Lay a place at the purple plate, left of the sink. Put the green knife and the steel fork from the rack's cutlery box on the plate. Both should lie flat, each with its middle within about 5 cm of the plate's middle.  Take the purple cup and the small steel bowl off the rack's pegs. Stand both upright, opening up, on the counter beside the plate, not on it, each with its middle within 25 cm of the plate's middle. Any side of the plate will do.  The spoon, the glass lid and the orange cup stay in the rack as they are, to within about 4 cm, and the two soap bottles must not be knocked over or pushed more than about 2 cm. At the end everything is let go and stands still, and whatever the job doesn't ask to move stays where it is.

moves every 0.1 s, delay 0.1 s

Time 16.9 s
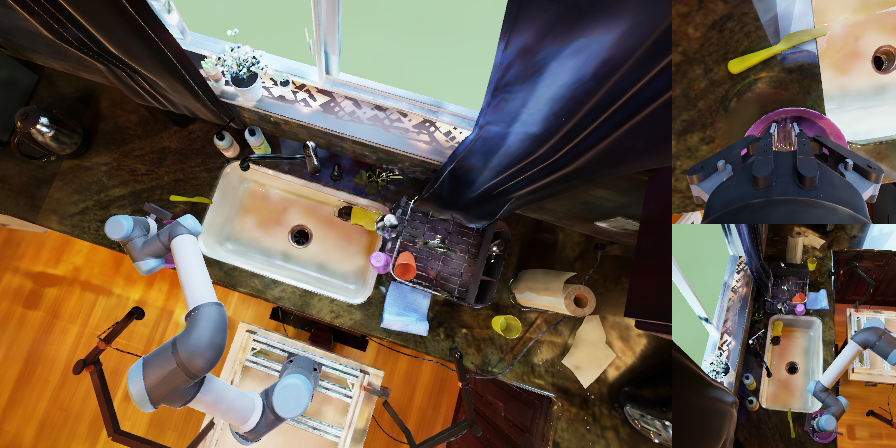C581 R339815289506599513589500455023

R501504499
R501504499
R501505500
R501504500
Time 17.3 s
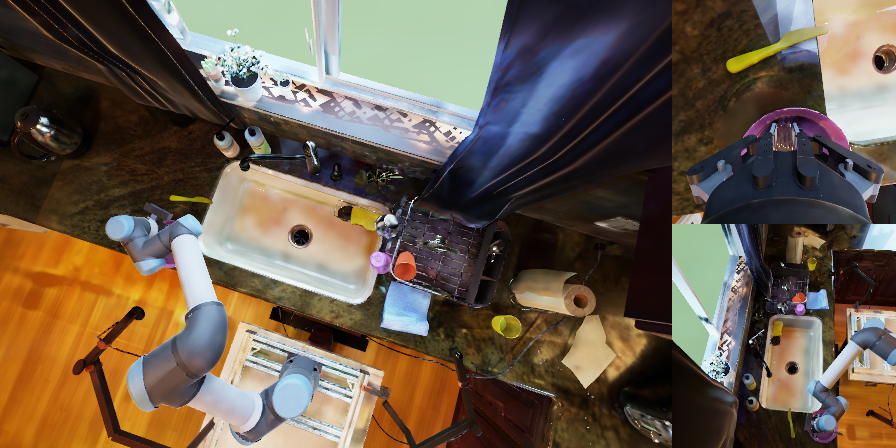C581 R339816289506599513589500455023

R501503499
R501501499
hold
hold
R501500500500500500519
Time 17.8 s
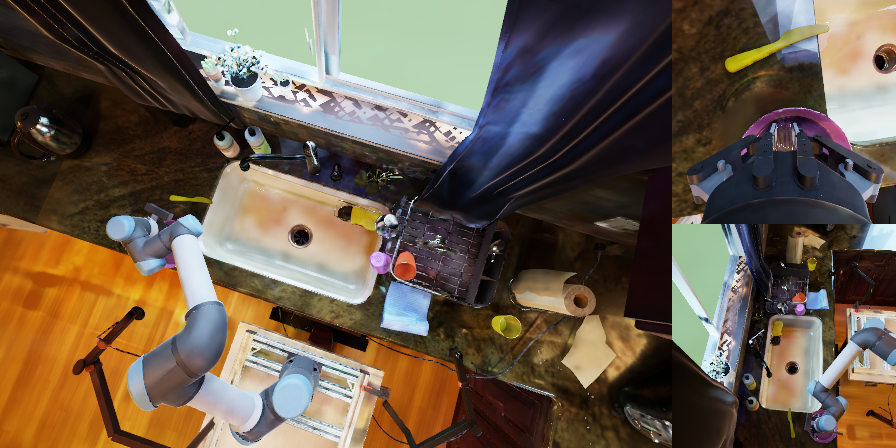C581 R339816289507599512589500455023

R501499500500500500519
R501498500500500500519
R501498500500500500511
R501492500
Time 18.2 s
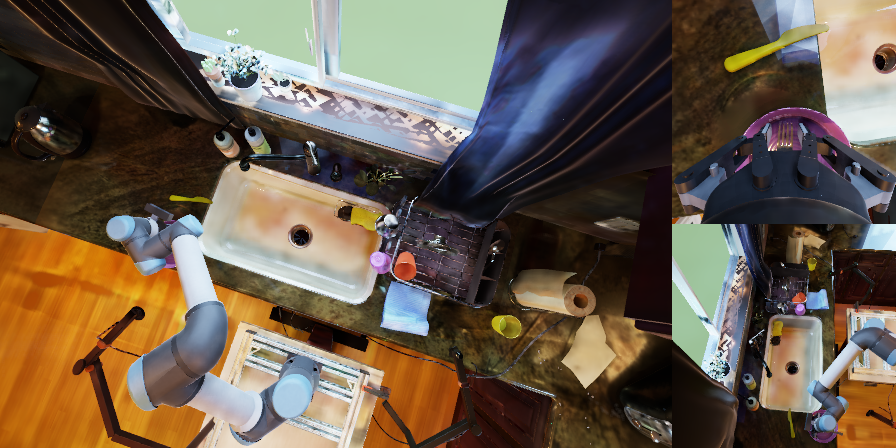C581 R340817289507599512589500455042

R500486500
R500481501
R500481501
R500480501
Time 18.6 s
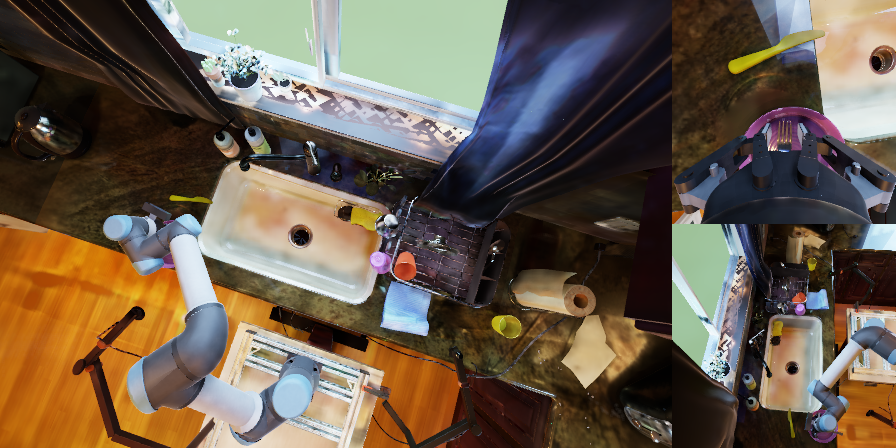C581 R340813289507599512589499455042

R500485501
R500491502
R500496501
R500496501
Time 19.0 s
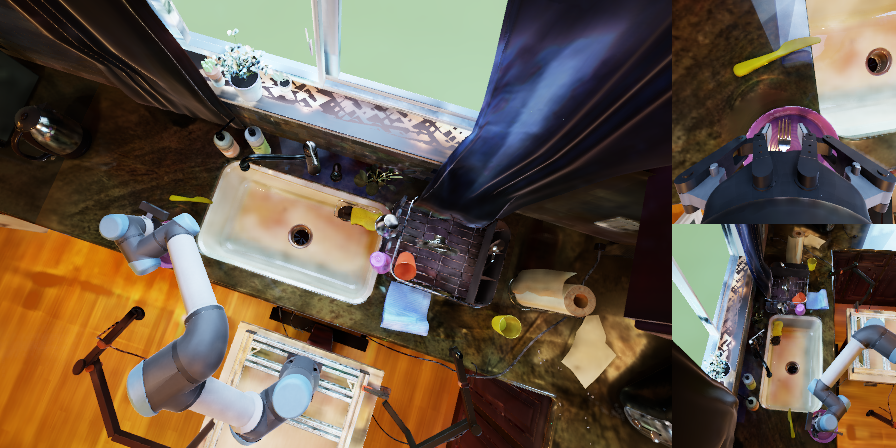C581 R340809289507599512589499455042

R500497501
R500498501
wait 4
R500500502500501500500
R500500506500506501500
R500500513499512502500
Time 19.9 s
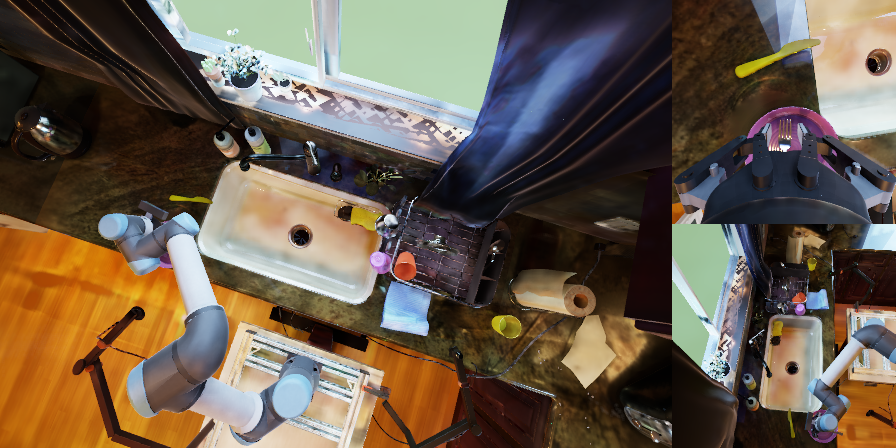C581 R339808289507599512589500454042

R501501519499519503500
R501502524498524504500
R502503527498528504500
R503503530497531504500
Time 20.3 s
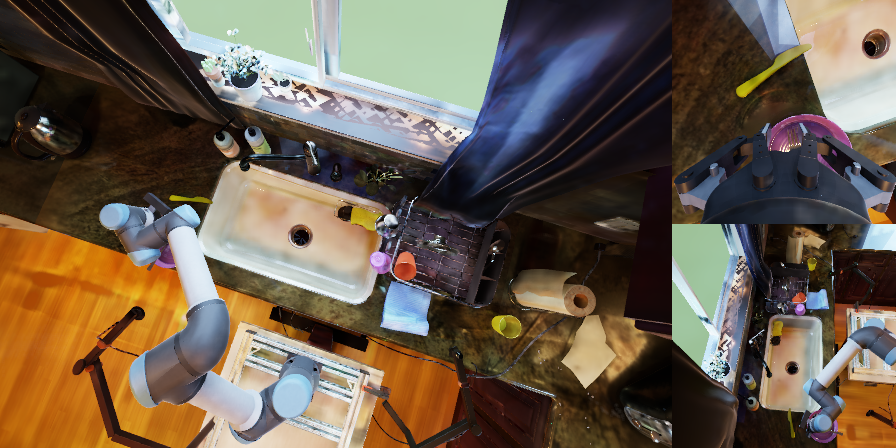C581 R340807297505599510575503434042

R504504531497533504500
R505504532497535504500
R506504531497535503500
R507504530497533503500
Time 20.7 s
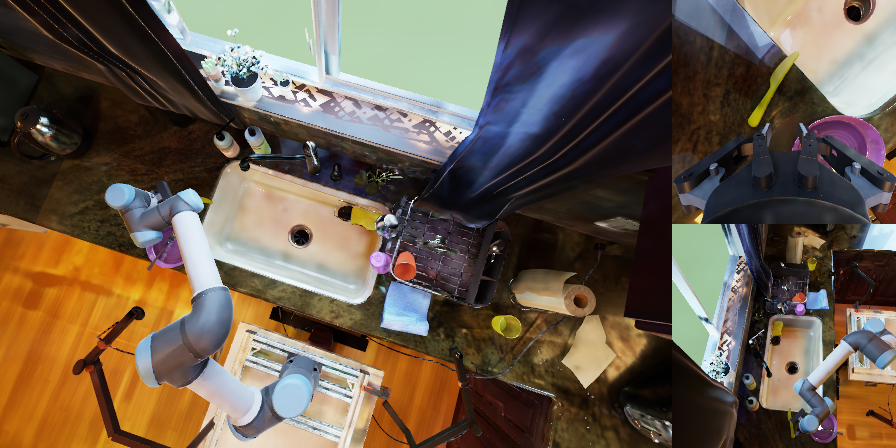C581 R341807307503600506547504412042

R508504527497531503500
R507505524497528502500
R506505519497524501500
R505505515498518501500
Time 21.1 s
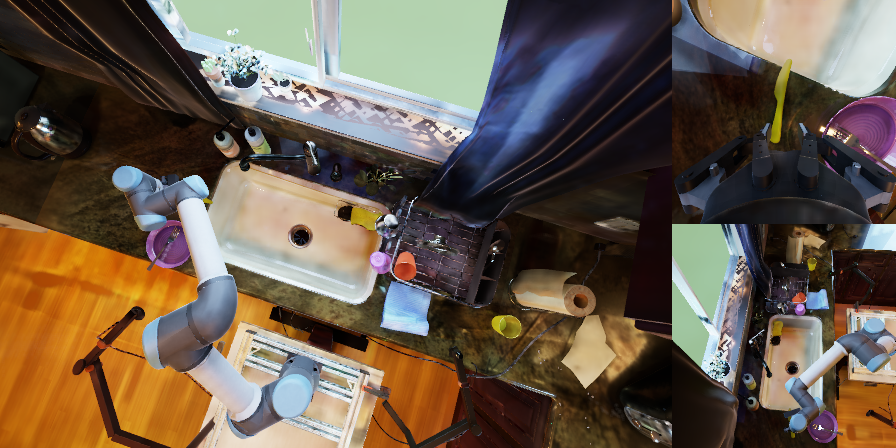C581 R343807317501600502508502400042

R504505509498511501500
R502505504499504500500
R500505500
R500505499
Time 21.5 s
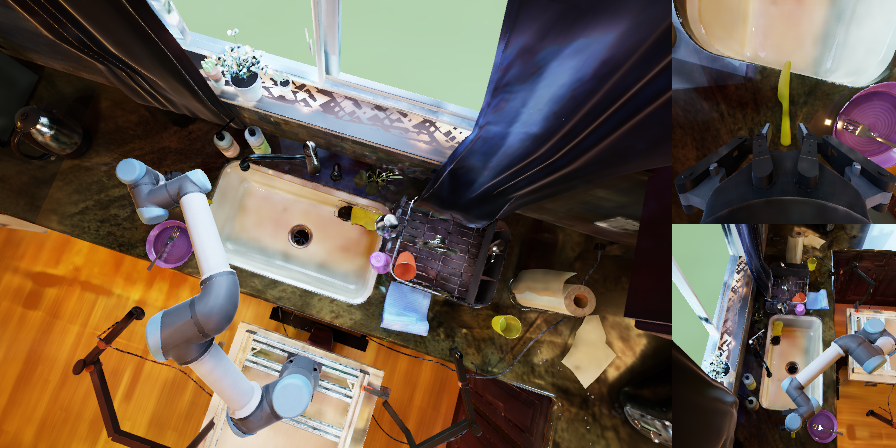C581 R345807321500600500492500400042

R500505499
R500504499
R499503499
R499503499
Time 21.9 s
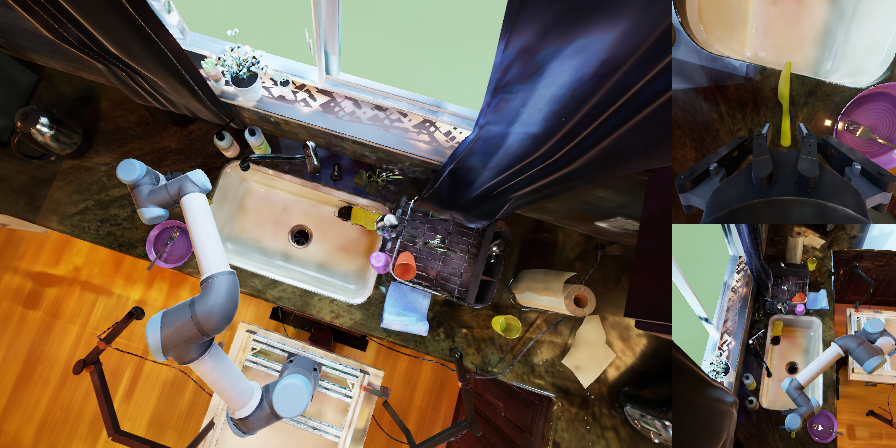C581 R345807321501600500492500400042

R500502499
hold
hold
hold
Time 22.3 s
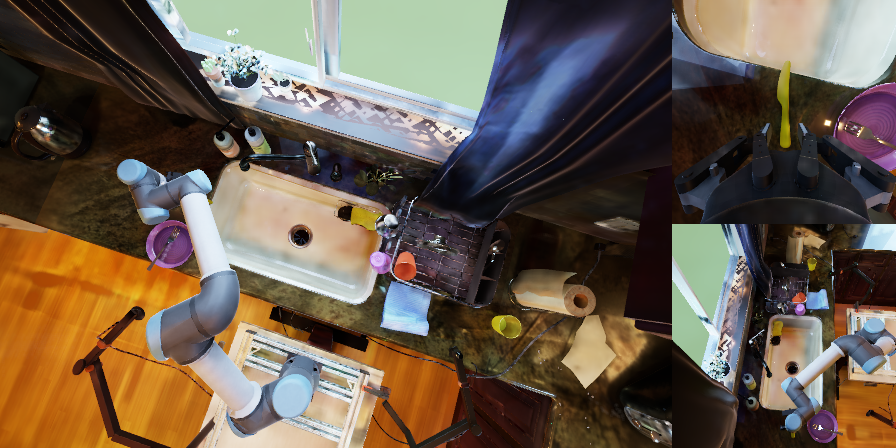C581 R345808321501600500492500400042

hold
R500503500
R500506500
R501509499
R501509499
R501509499
R501508500
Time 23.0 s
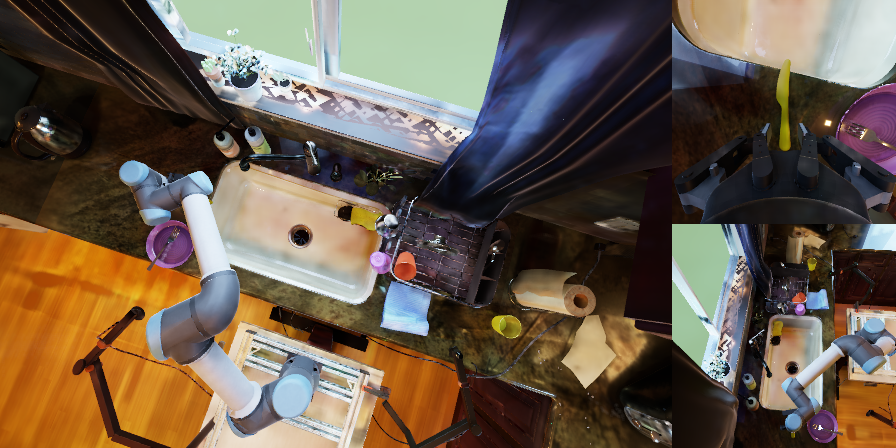C581 R345811321501600500492500400042

R502508499
R502508499
R502507499
R501506500
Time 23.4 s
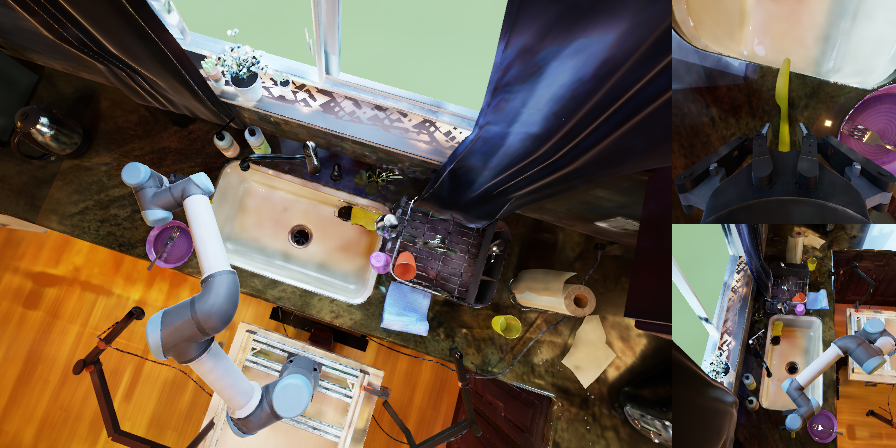C581 R345813320501600500492500400042

R501506500
R501506500
R502505500
R502505500
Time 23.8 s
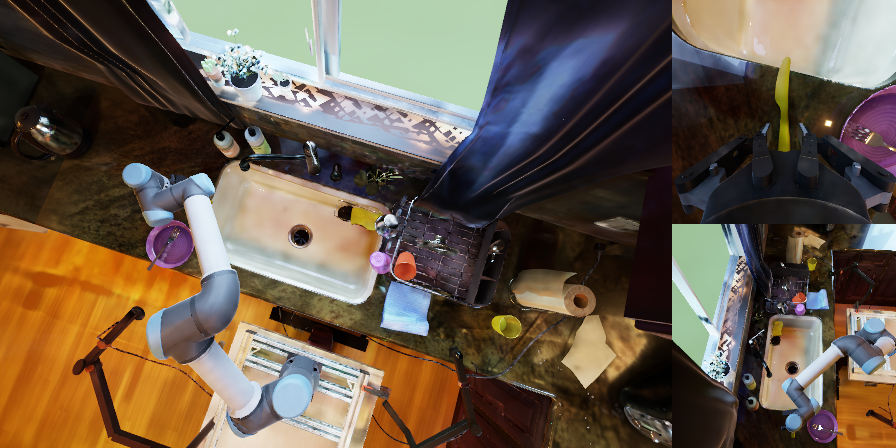C581 R345814320500600500492500400042

R502505500
R502506500
R502506500
R502506500
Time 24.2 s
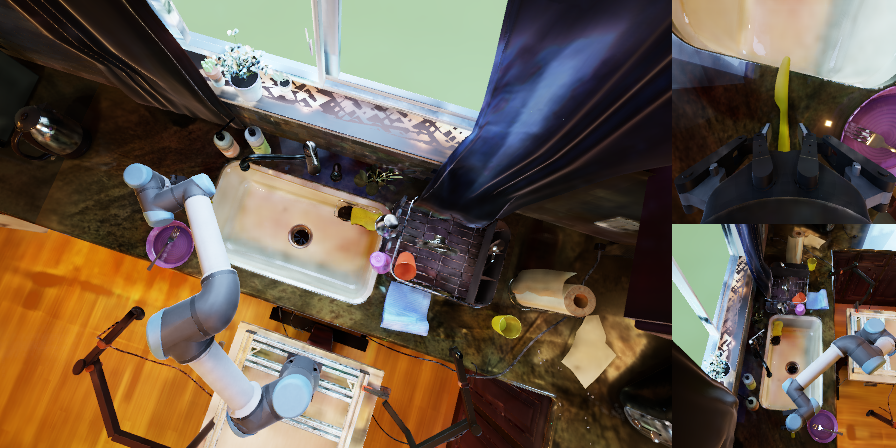C581 R345815320500600500492500400042

R502505500
R502505500
R502505501
R502506501
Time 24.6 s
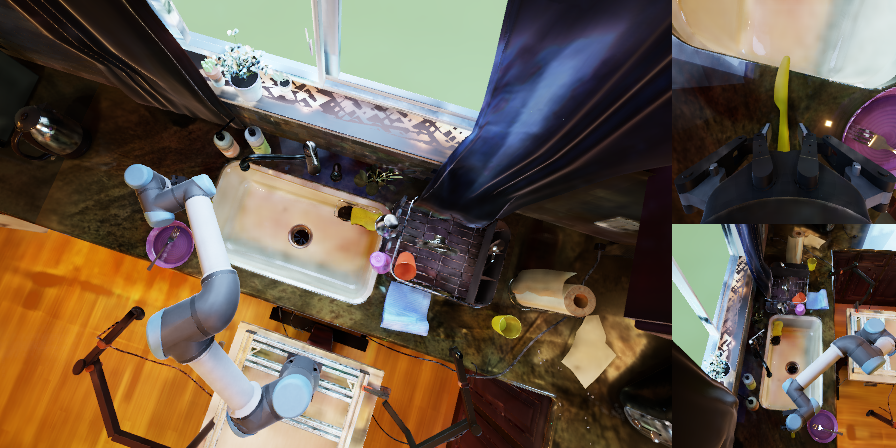C581 R345816320500600500492500400042

R502505500
R502504500
R502503501
R502501501
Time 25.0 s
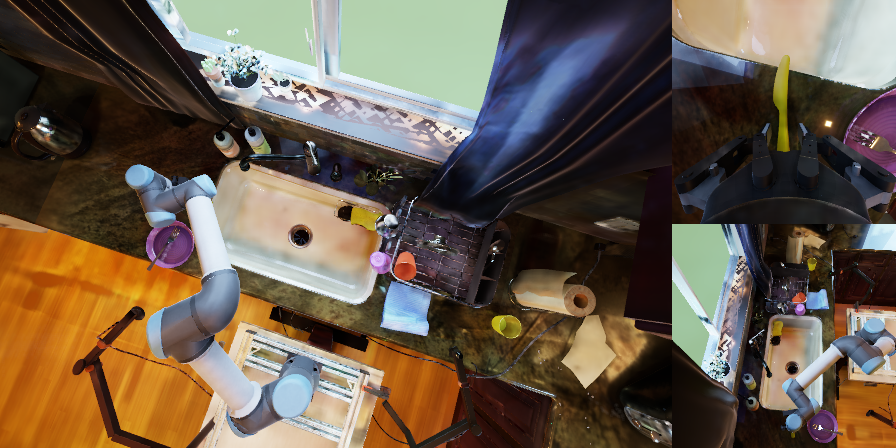C581 R345817320501600500492500400042

R502501501
R502501501
hold
hold
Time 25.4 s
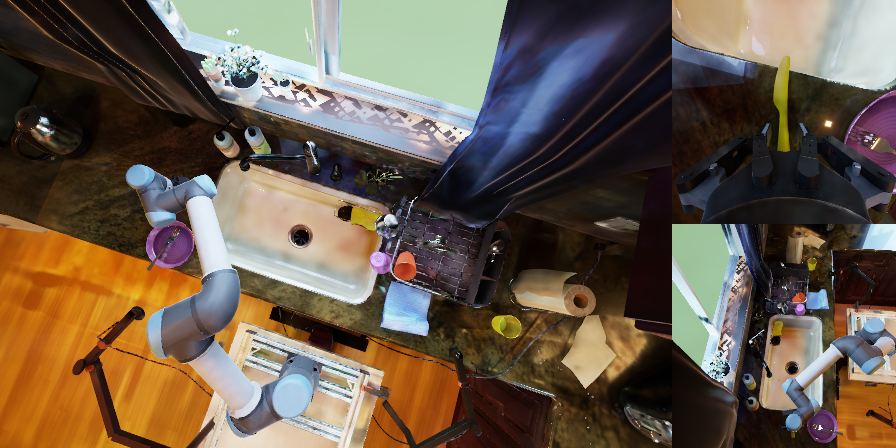C581 R346817320501600500492500400042

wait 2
R500500500500499500460
R500500500500499500460
R500500500500500500460
R500500500500500500475
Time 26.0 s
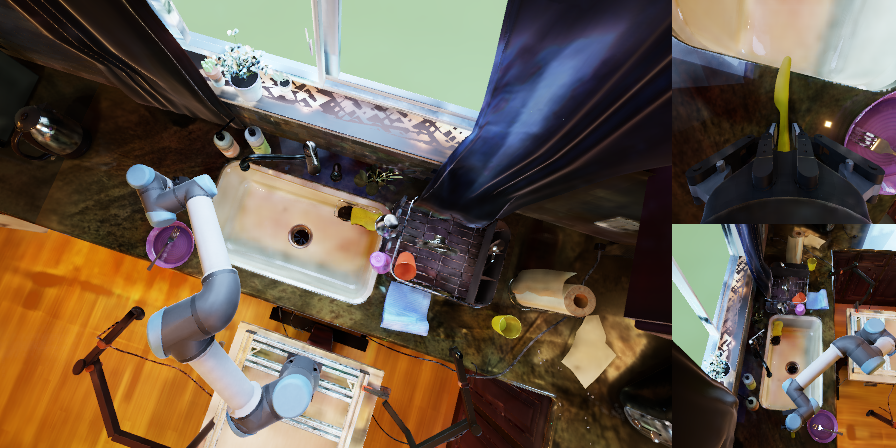C581 R346817320501600500493500400020

R500500500500500500484
R500499500500500500484
R500493500500500500484
R500488500
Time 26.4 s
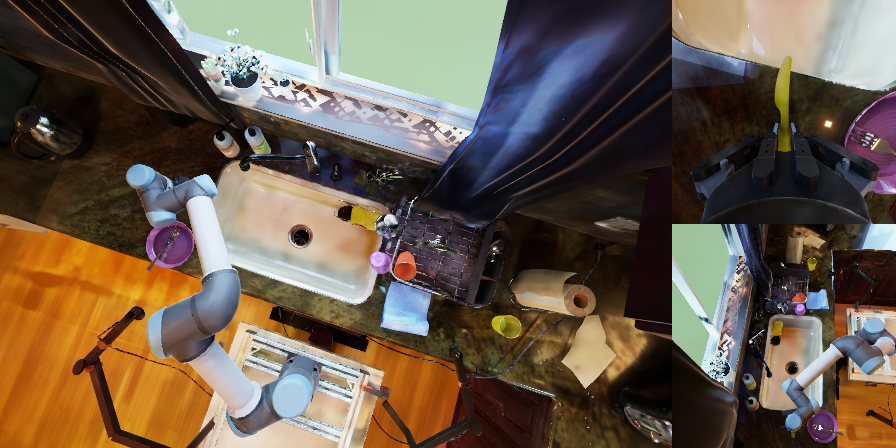C581 R346817320501600500492500400016

R500483500
R500481500
R500479500
R500479501
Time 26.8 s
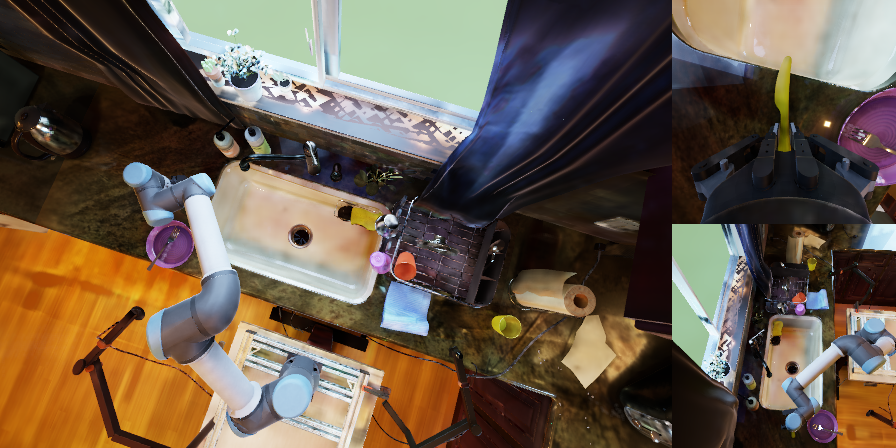C581 R346813320501600500493500400016

R499479501
R499485501
R500491500
R500495500
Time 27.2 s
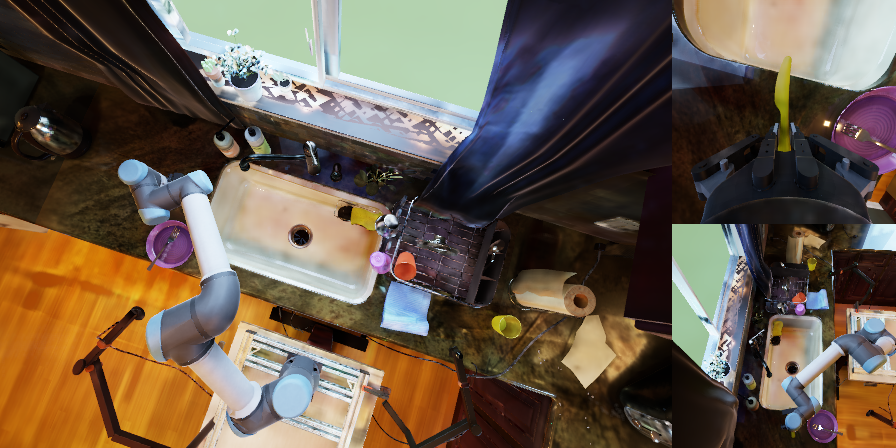C581 R346808320501600500493500400016

R500496500
R499496500
R499496500
R500497500
hold
